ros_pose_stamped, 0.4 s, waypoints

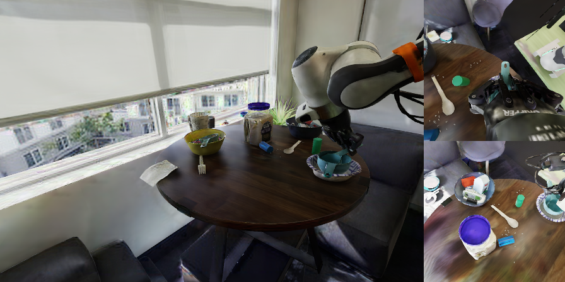R 438 -76 70, -29 -48 -83, -87 50 1, 19. Camera 295 642 374, 68 -63 -37, -70 -71 -7
pose: {position: {x: 0.4378, y: -0.0764, z: 0.0698}, orientation: {x: 0.479, y: -0.828, z: 0.140, w: 0.256}}
gripper: {position: 0.0191}

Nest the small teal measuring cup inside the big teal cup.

pose: {position: {x: 0.4343, y: -0.0779, z: 0.0647}, orientation: {x: 0.480, y: -0.829, z: 0.142, w: 0.251}}
gripper: {position: 0.0003}
